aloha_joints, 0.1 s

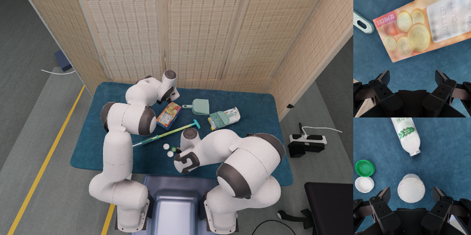R joints 25 -8 15 -171 8 163 8, 251 -60 60, -1 0 -100, -37 -93 0, 78. L joints -13 32 -3 -104 19 142 66, 660 89 98, 17 14 -98, -63 77 0, 85. Camera -154 -3 1208, 52 1 -86, 2 -100 0
[-0.231, 0.559, -0.048, -1.822, 0.336, 2.481, 1.146, 1.00, 0.431, -0.138, 0.256, -2.982, 0.142, 2.840, 0.137, 0.91]

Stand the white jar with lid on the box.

[-0.152, 0.438, -0.059, -1.959, 0.271, 2.479, 1.199, 0.99, 0.407, -0.069, 0.266, -2.972, 0.090, 2.898, 0.174, 0.92]
